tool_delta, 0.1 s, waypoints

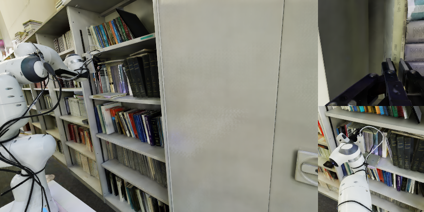R -445 -109 1323, 62 -12 78, 8 99 10, 11. Camera 611, -2 21 98, 100 8 0

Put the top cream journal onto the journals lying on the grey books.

R479498556502498498489
